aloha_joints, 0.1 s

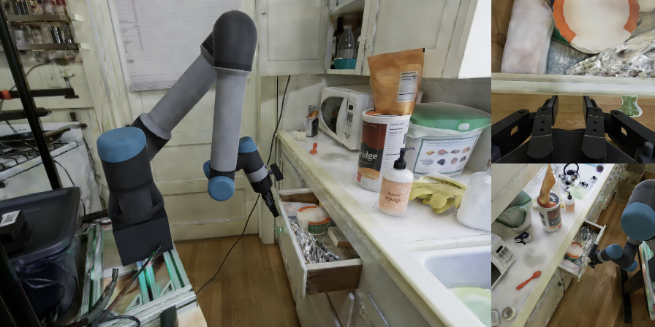R joints -203 -42 142 -211 -90 0, 454 -44 -121, 34 -14 -93, -38 -92 0, 32. Camera 11 -694 384, 42 83 -37, 88 -47 -4
[-3.542, -0.740, 2.472, -3.686, -1.567, -0.008, 0.37]

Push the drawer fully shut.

[-3.539, -0.728, 2.447, -3.694, -1.572, -0.006, 0.38]
